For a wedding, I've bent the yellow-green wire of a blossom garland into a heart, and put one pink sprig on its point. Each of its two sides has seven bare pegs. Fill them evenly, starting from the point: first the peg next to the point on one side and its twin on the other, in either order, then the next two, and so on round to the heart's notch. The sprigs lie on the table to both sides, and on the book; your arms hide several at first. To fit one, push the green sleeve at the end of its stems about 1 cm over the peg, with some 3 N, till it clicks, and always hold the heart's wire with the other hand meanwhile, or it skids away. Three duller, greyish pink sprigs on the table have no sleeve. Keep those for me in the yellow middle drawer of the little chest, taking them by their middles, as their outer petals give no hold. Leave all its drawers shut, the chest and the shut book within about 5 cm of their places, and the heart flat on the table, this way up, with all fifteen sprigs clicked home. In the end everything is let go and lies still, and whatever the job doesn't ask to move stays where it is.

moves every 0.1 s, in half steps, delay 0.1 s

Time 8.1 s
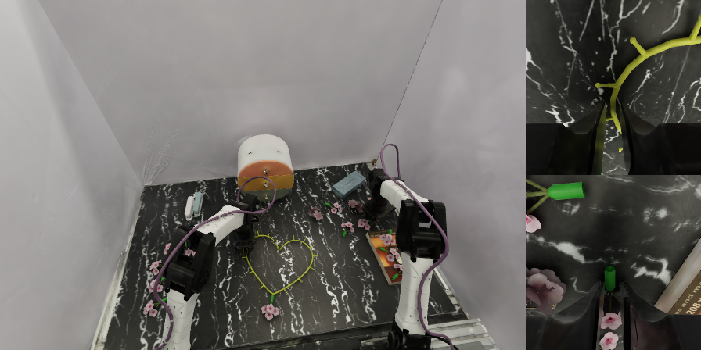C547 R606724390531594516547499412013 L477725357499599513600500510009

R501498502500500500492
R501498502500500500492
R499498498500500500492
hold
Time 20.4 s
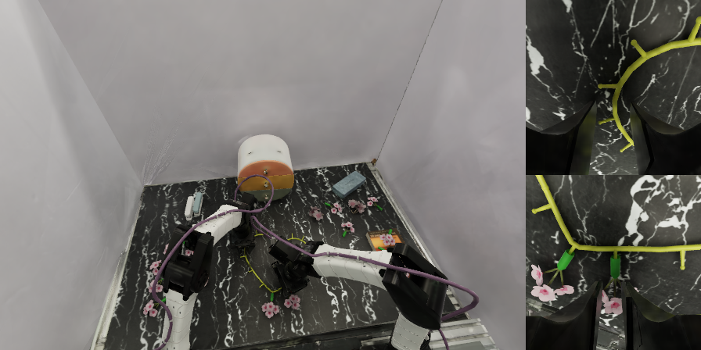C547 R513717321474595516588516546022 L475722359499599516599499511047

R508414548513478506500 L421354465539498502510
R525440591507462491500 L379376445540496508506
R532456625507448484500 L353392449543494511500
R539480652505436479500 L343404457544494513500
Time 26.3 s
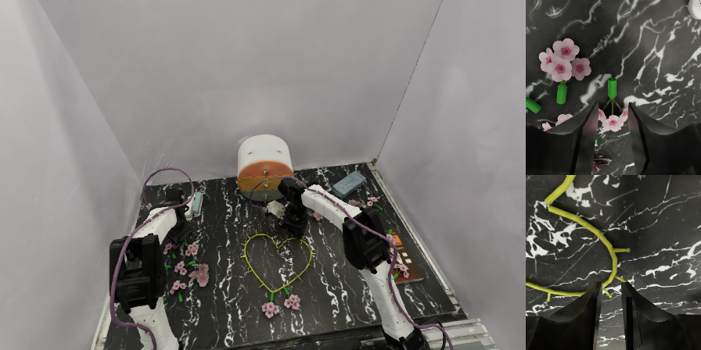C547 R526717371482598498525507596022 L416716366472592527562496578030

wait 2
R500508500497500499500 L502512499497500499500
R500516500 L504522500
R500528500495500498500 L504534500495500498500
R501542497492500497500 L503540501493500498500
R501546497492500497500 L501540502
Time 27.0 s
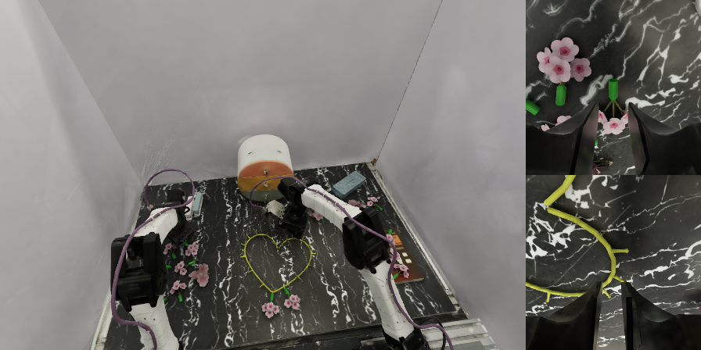C547 R526718372482598497525507596022 L417718366472593524562498578030

R501542497492500497500 L500534506497500499500
R500530500 L499520509
R499520503 L499510509
R499514503 L499504509
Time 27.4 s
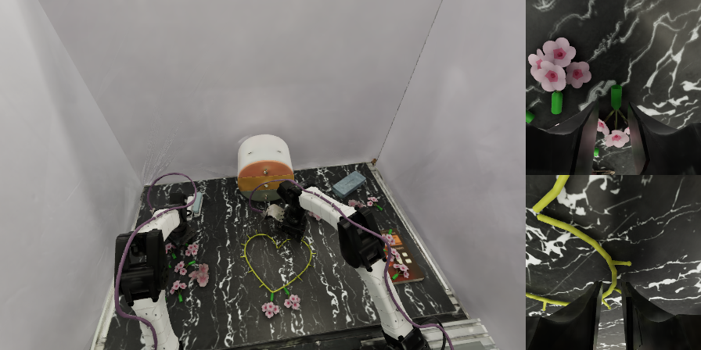C547 R526723371485599494526510596022 L417723365472594521562501578030

R497512503 L499502509
R497512503 L499502509
R496512501 L499502509
R496508501 L500502506
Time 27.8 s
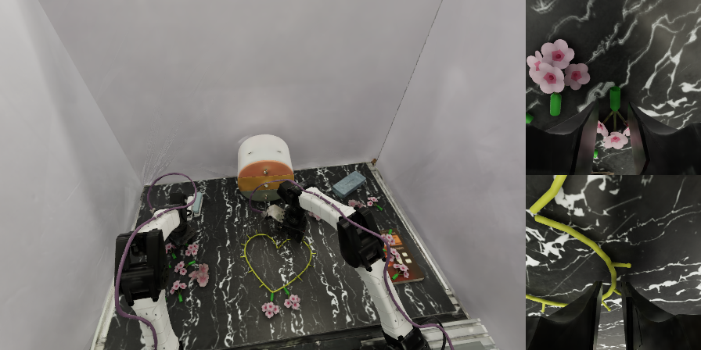C547 R526724371485599493526510596022 L417723366472594522562500578030

R496504501 L500504504
R498502501501500502478 L501504502499500498471
R500500500500500500478 L502504499499500498471
R501500497500500500488 L501502497499500498483
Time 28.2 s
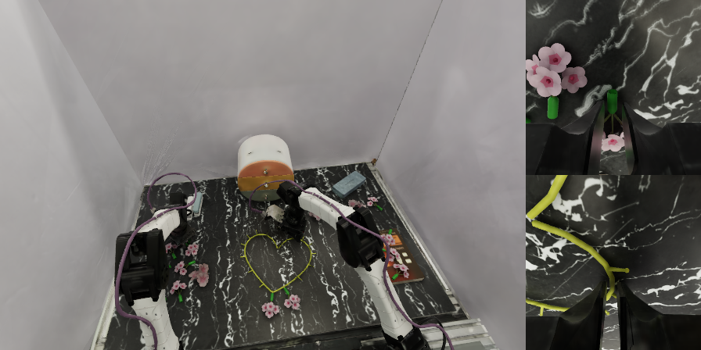C547 R526724371484599494526510596009 L417723366472593523562500578013

L501500497499500498492
L501500497499500498492
L501500497499500498492
hold
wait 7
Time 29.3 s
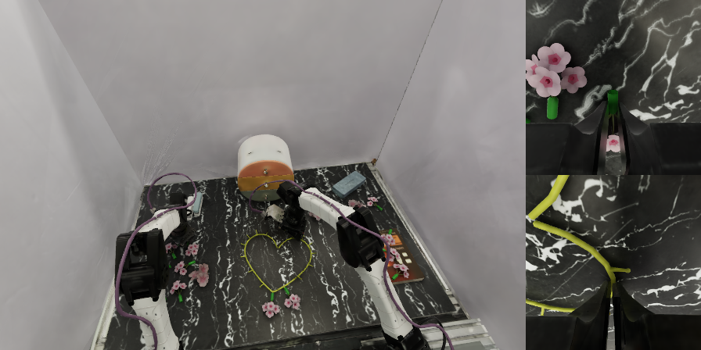C547 R526724371484598494526510596005 L417724366472593523562500578009

hold
L501484502504500500492
L502468506509500501492
L504430509516502502492
L504392511523504504492
L527368492515524505492
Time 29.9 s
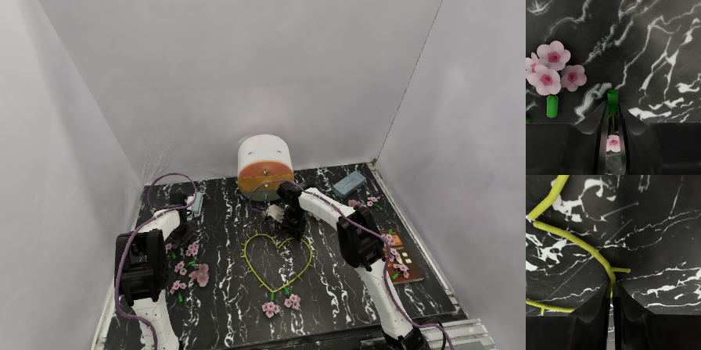C547 R526724371483598494526510596005 L417723366473594523563499578009

L550358469503544507492
L593384437487568510492
L623414415476584510492
L641444399471592509492
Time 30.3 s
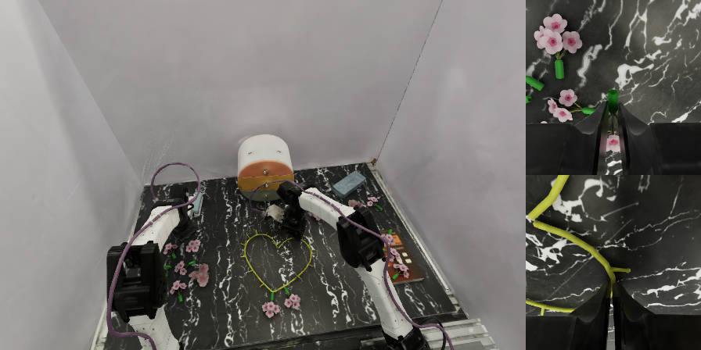C547 R526724371483598494526510596005 L423708363476593529573498569009

L641462390471594509492
L637476383471594509492
L635480384474594506492
L634478389480594504492
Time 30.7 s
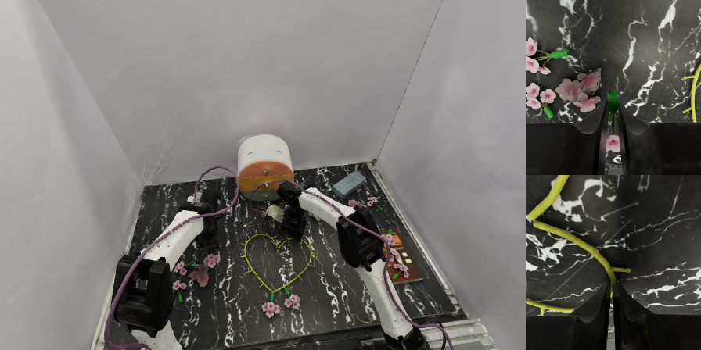C547 R526724371483598494526510596005 L448703349486596524596507528009

L633478391483592500492
L627480398487590499492
L623484404488588496492
L598504422491584495492
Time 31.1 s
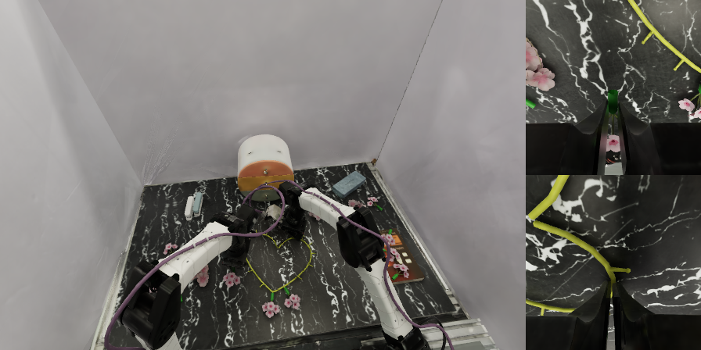C547 R526724371483598494526510596005 L474703330497599515596507474009

L579524439493580494492
L544550470497568493492
L528568495501558491492
L518570512503540492492
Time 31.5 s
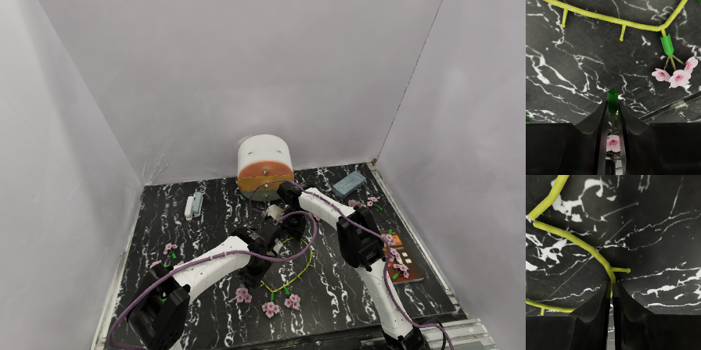C547 R526724371483598494526510596005 L484708319504600508581502441009

L516568519506528493492
L518548523508518493492
L520532524510512492492
L520518524510508492492
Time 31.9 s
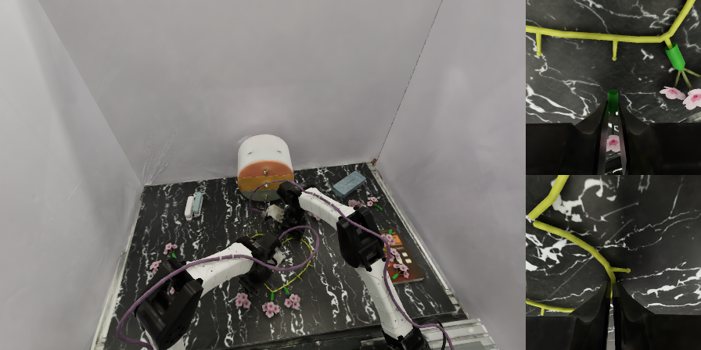C547 R526724371483598494526510596005 L484719319505600506573500431009

L518514523510506492492
L514514518508506493492
L512514515507506495492
L510510513505504496492
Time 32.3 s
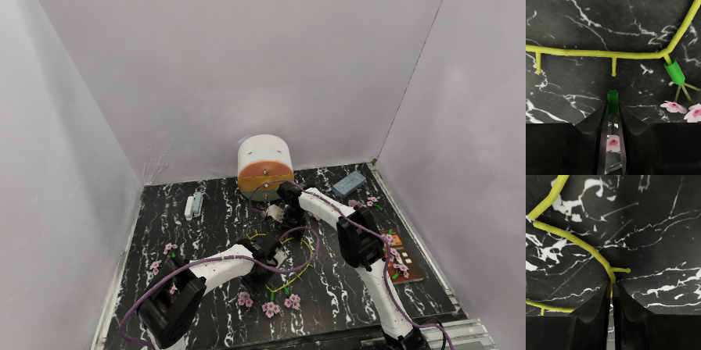C547 R526724371483598494526510596005 L486721320508599508572500430009

L510504513506504498492
L507500512506504498492
L506500510506504498492
L504500509504504499492
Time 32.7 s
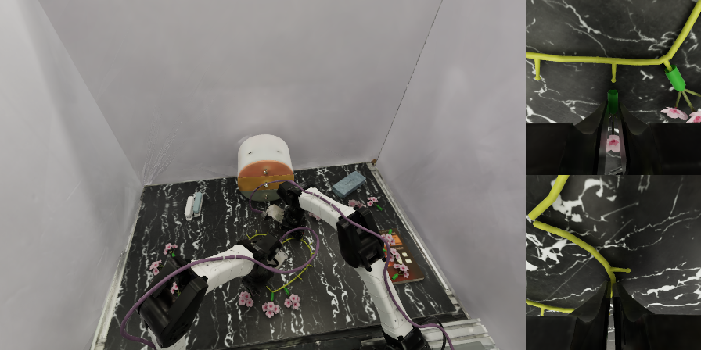C547 R526724371483598494526510596005 L486722321509599509572500430009

L504500509
L503498507
L503498507
L502498506
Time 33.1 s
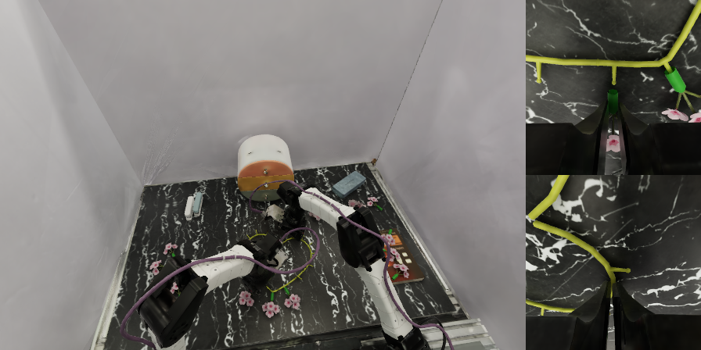C547 R526724371483598494526510596005 L487722321510599509571500429009

L501498504
L501498504
L501498504
L501498504
L503498503
L503498503
L503496503
L503496503
L514496507503498492492
L525496509504500488492
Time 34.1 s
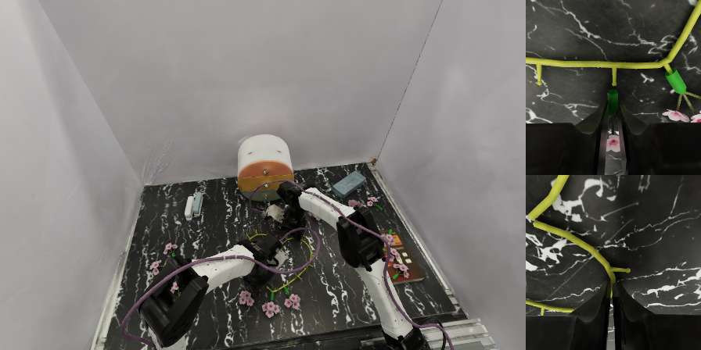C547 R526724371483598494526510596005 L487722322510599510570500429009

L526496511506498487492
L524496512504498488492
L522496511504498488492
L522496511504498490492
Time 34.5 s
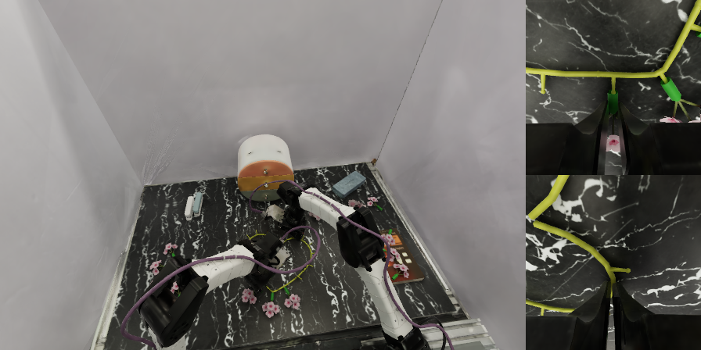C547 R526724371483598494526510596005 L489722324513598512570499428009

L522496513504498490492
L523494515506498489492
R489518472484502504497 L549480543519498477492
R478536444471504507497 L574464572532498466492
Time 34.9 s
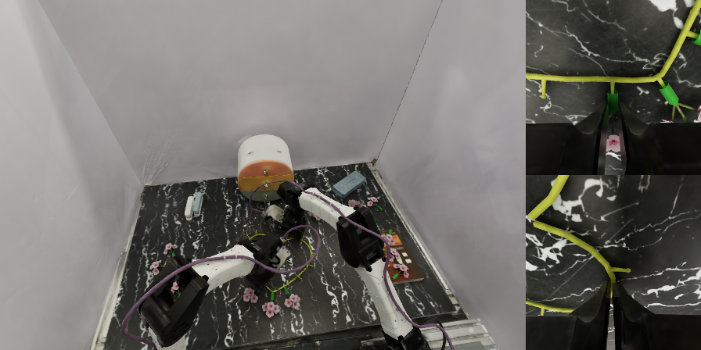C547 R526724371484598494526510596005 L490722324515598513570499428009

R460530421458506514497 L602444604545500452492
R448524400448510521497 L629422634560500440492
R443520394444510522497 L635414640565500436492
R436518388443510525497 L638406641567500435492
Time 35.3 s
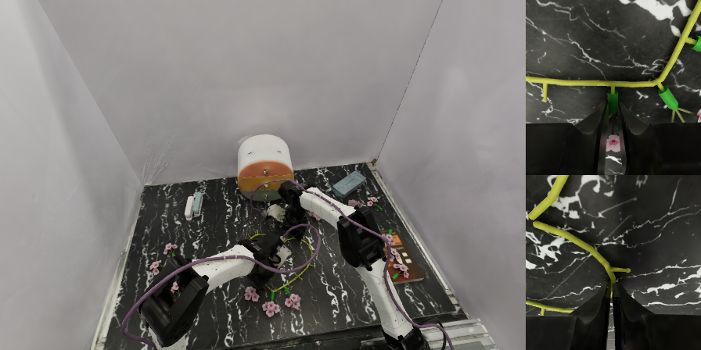C547 R527724371483598494527511596004 L491722325517597515570499428009

R433518387445508524497 L635408640565500436492
R429518386445508524497 L632408637563500436492
R440522403454504518497 L610426614553500449492
R452528422462502513497 L587446590542500460492
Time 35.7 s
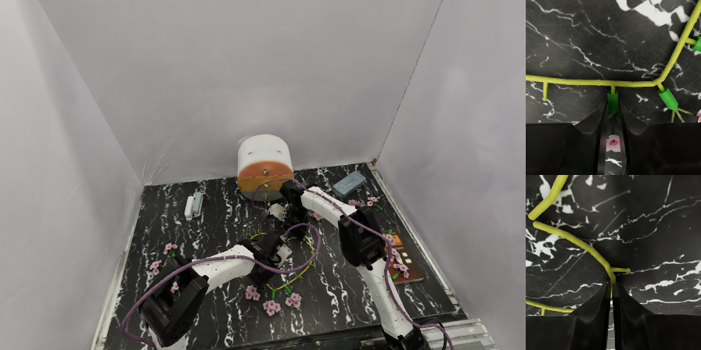C547 R528724372483598493528511595004 L492722326518597516570499428009

R462532436470502510497 L570456573532498468492
R469534450476500505497 L552468555525498475492
R476532460482498503497 L538476541519498482492
R482530471487498501497 L524482527513498489492
R484524481491496499497 L515488516508498493492
R487516490497496499497 L504494505504498499492
R488508496500496500497 L500496500500498500492
R487500501504496499497 L494498496499498503492
R489500500 L496498495
R489500500 L496498495
R488500498 L496498495
R488500498 L496498495
R489500500 L496498495
R489500500 L496498495
R489500500 L496498495
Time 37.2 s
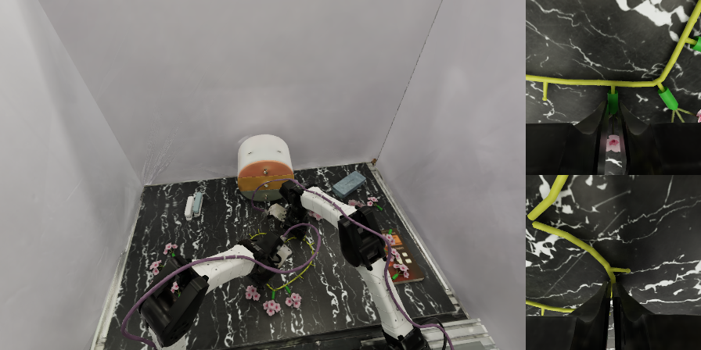C547 R528724372484599494528511595004 L492722326518597516570499428009

R489500500 L496498495
R489500500 L496498495
R489500500 L496498495
R489500500 L497498497
R492500501 L497498497
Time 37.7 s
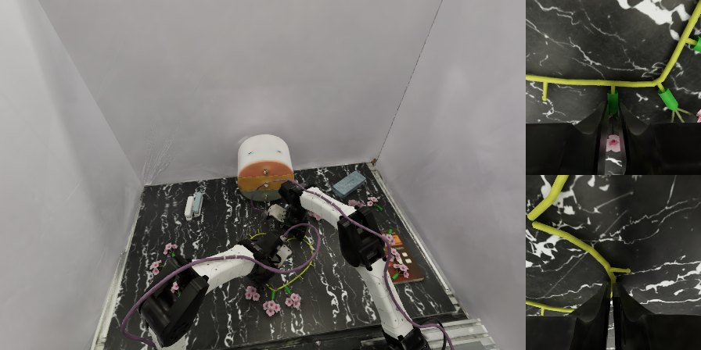C547 R527724372485599494527510596005 L492722326517597515570499429009

R494500502
R498500505 L501498504
R500500504 L503496503
R500500504 L504496505
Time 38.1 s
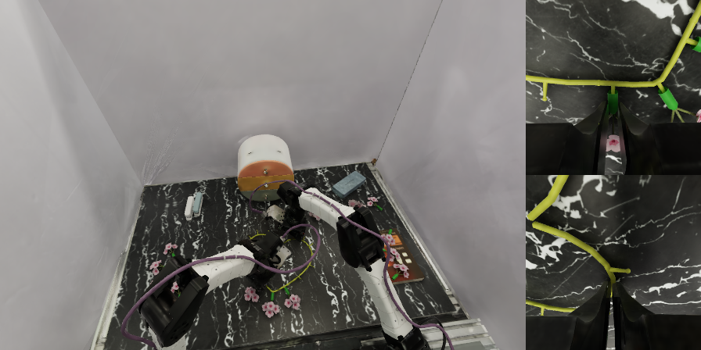C547 R526724371485599494527510596005 L491722325516598514570499429009

R500500504 L503498503
R500500504 L503496503
R500500504 L503498503
R500500504 L503498503
R500500504 L503498503
L503498503
L503498503
L504498505501500497514
L504496505501500497514
L507494506503500497513
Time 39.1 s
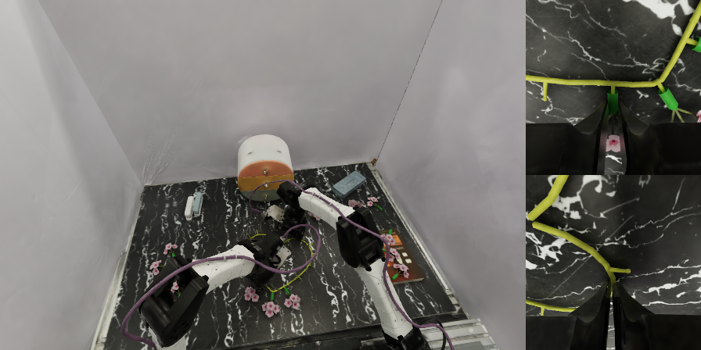C547 R526724371485599494527510596005 L491722325516598515570499429015

L506492504
L507478508506502493500
L510464509509502490500
L507434512517500483507
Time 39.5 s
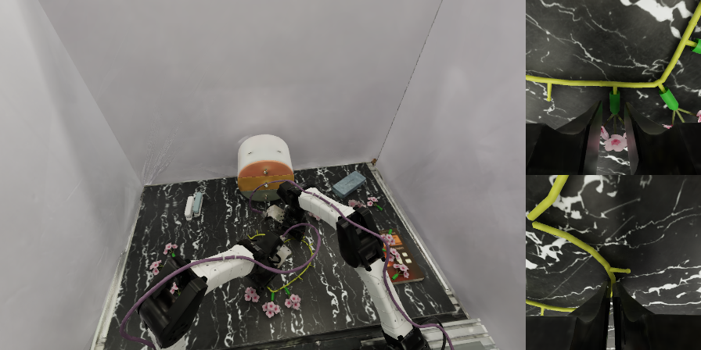C547 R526724371485599493526510596005 L491721326517597516570500429022

L505412513522500479507
L464412508517498484505
L422428499508496493500
L366466493497494503500
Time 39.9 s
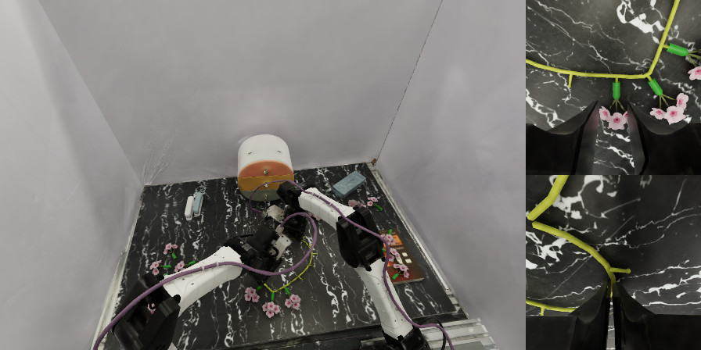C547 R526724371485599493526510596005 L493708328527592528570501429029

L330494490491496510500
L318516486487500511500
L322520485487504510500
L330522488488508507500
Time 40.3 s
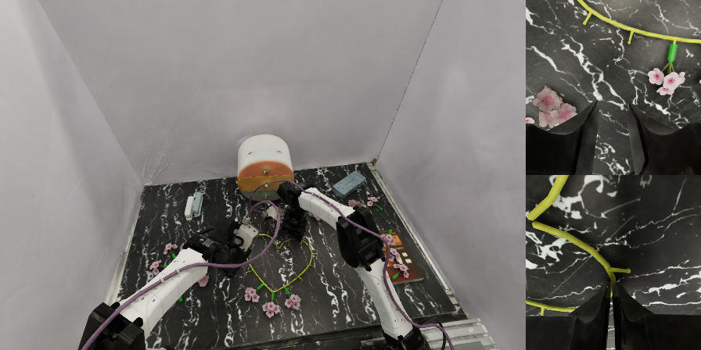C547 R526724371485599493526510596005 L466700332523591536578505438029

L336522488489510504500
L338522489491512504500
L343522489492514501500
L350522491493514498500
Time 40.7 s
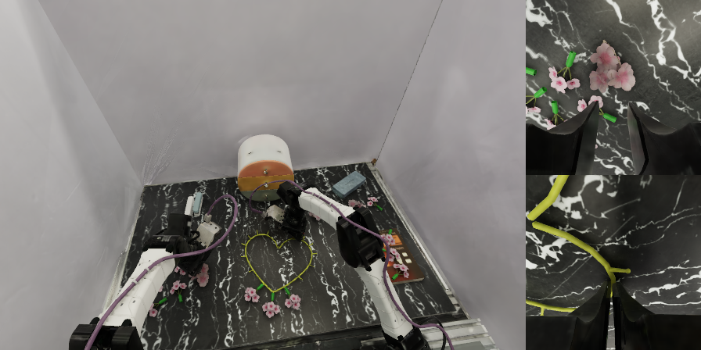C547 R526724371485599493526510596005 L437700333516592537583508444029

L355524497492516497500
L380540507493516494500
L402556513497516493500
L445574509499514492500
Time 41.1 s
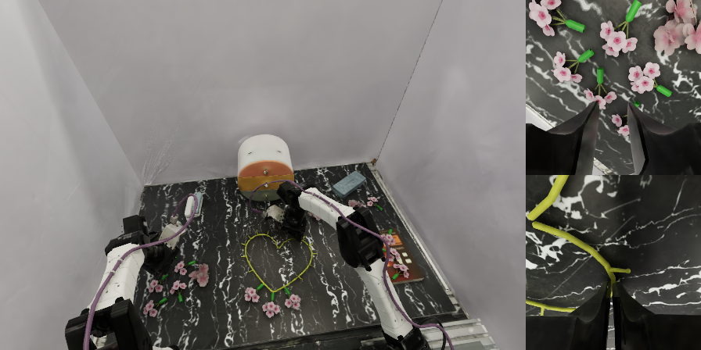C547 R526724371485599493526510596005 L411703333512593535584509447029

L474580515502512493500
L495568515503510492500
L506562509501508491500
L509544505501508491500
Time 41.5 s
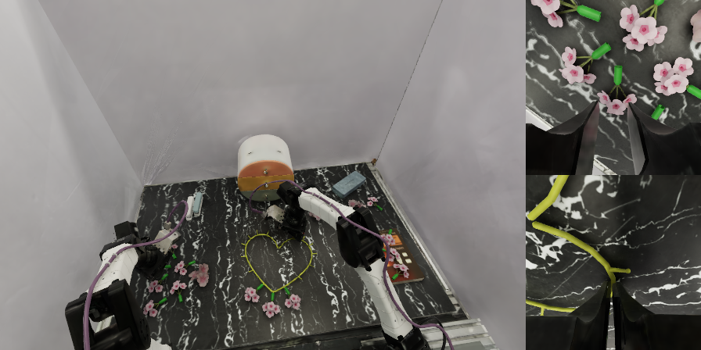C547 R526724371485599493526510596005 L404711334512593535583509445029

L512534504501508491500
L514528499498506490500
L516528496497506488500
L516528491495506487500
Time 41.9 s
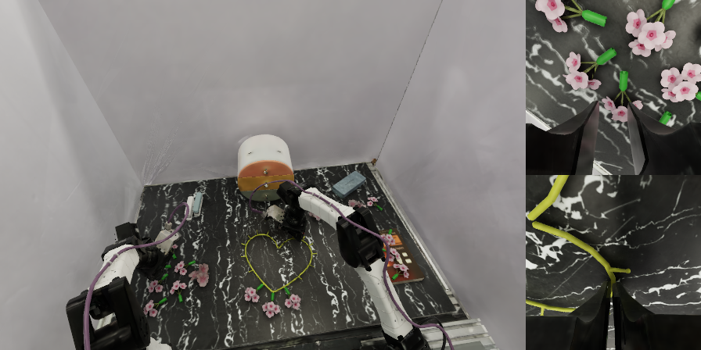C547 R526724371485599493526510596005 L404712335511592537582512445029

L516528491495506487500
L516526491494504490500
L510518492497502493500
L503506497
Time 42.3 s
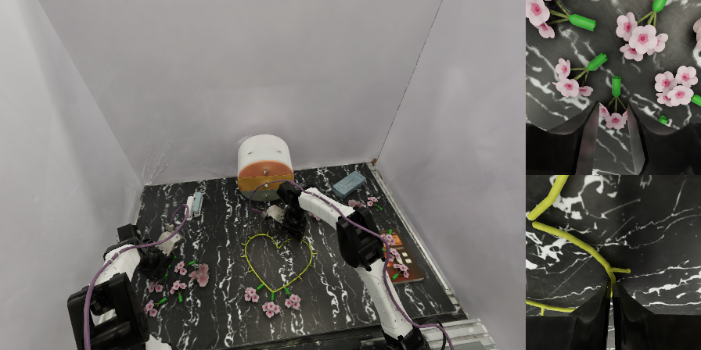C547 R526724371485599493526510596005 L406715335516592535581507442029

hold
L498498501
hold
hold
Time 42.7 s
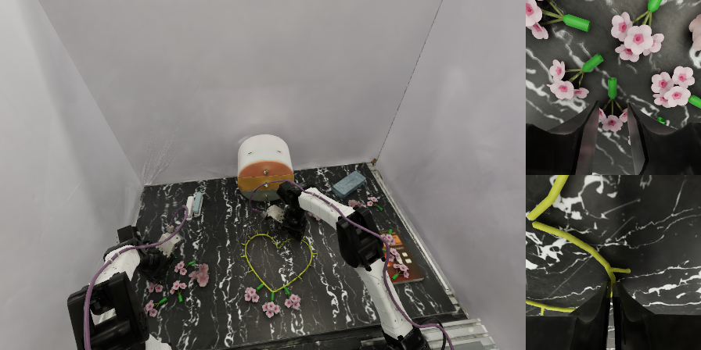C547 R526724371485599493526510596005 L406716334518592535581506442029

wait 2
L496508500496500500500
L494520500493500498500
L494530500492500497500
L494536502490500497500
L494530507493500498500
L494526507
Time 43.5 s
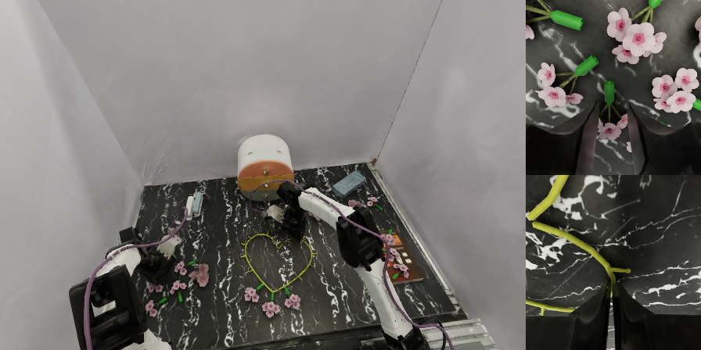C547 R526724371485599494526510596005 L406721333520593530582501442029

L495514509
L495506509
L496502506
L497502503
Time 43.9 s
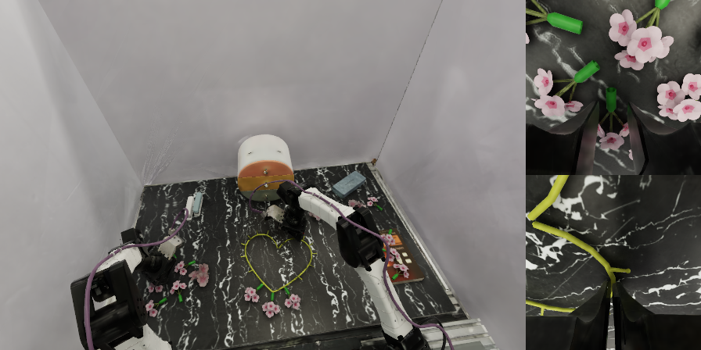C547 R526724371485599494526510596005 L406723334520593530582501442029

hold
hold
hold
hold
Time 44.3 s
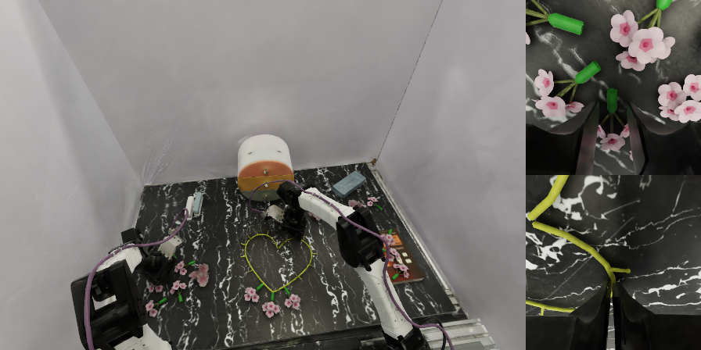C547 R526724371485599494526510596005 L406723334520593530582500442029

L496498501498500501472
L496498501498500501472
L496498501498500501483
L498498501498500501492
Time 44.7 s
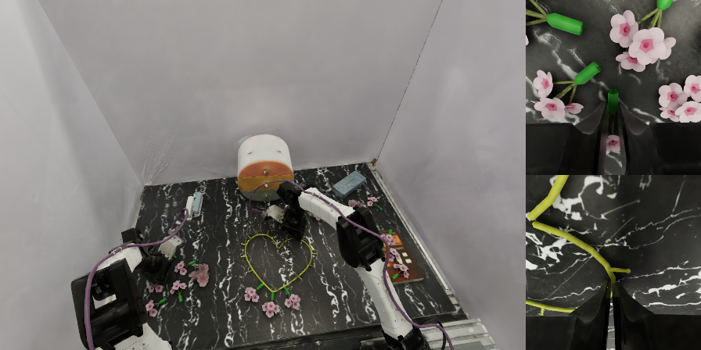C547 R526724371485599494526510596005 L406724334521593529582500442009

L497498499498500501492
L499498498498500501492
hold
L500500496
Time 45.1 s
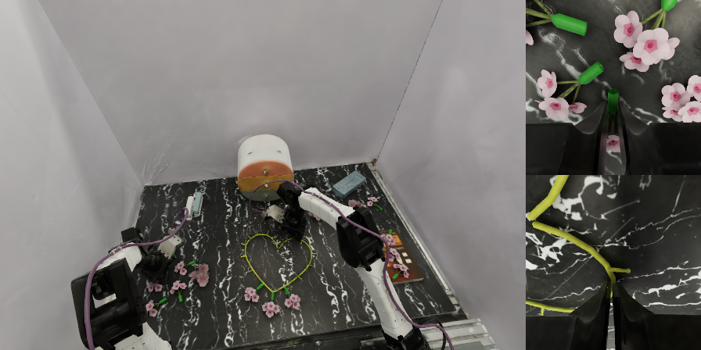C547 R526724371485599494526510596005 L405724335520594529582501442009

hold
hold
hold
hold
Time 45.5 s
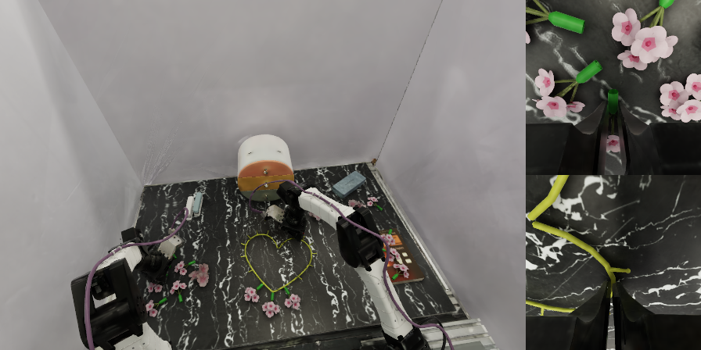C547 R526724371484599494526510596005 L405724334520594528582500442009

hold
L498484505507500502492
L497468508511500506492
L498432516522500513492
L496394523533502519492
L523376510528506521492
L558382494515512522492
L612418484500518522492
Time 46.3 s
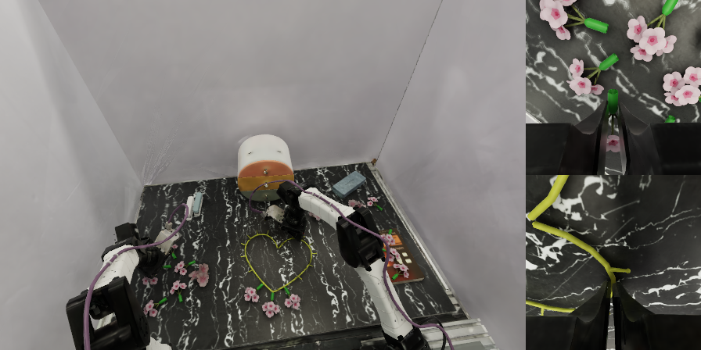C547 R526724371484599494526510596005 L405710337512591540579515441009

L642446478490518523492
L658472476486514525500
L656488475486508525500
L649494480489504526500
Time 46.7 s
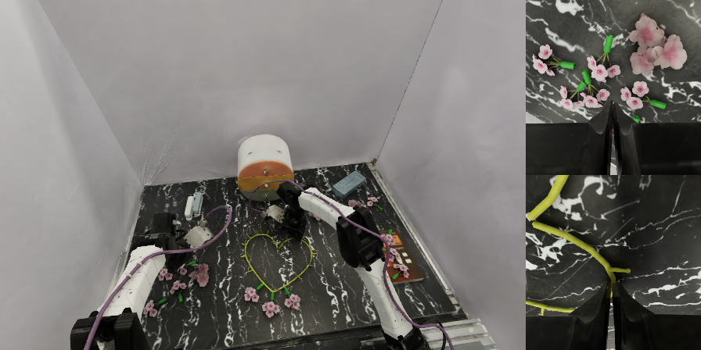C547 R526724371484599494526510596005 L430701336509593535563522426000

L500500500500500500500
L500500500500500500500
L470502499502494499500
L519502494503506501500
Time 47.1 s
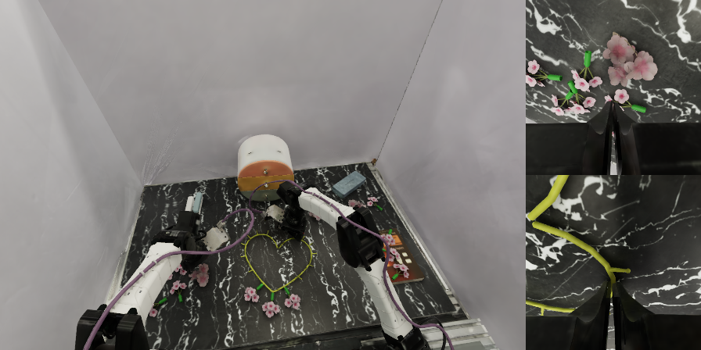C547 R526724371484599494526510596005 L437701335506595531561521424000

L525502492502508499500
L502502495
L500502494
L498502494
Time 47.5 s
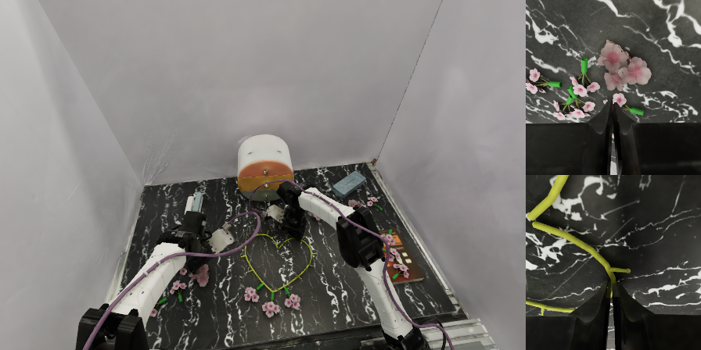C547 R526724371484599494526510596005 L441701335507595531557522421000

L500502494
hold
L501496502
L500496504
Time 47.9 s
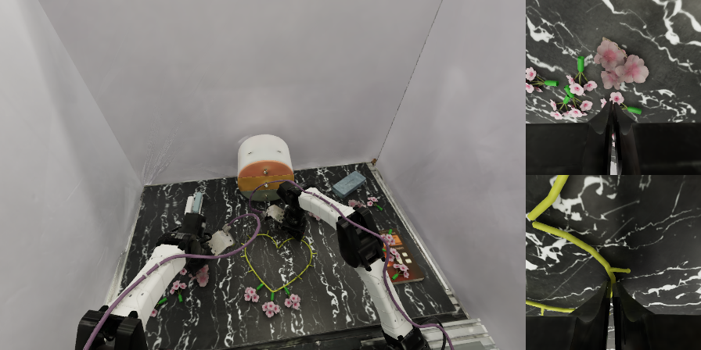C547 R526724371484599494526510596005 L441701334506595531557522421000

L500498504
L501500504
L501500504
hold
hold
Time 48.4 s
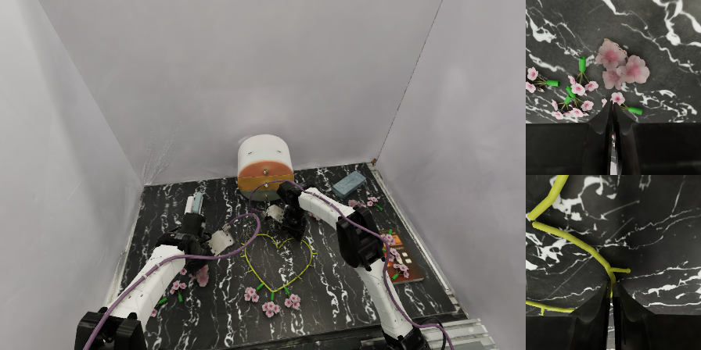C547 R526724371484599494526510596005 L441701334507595532557522421000

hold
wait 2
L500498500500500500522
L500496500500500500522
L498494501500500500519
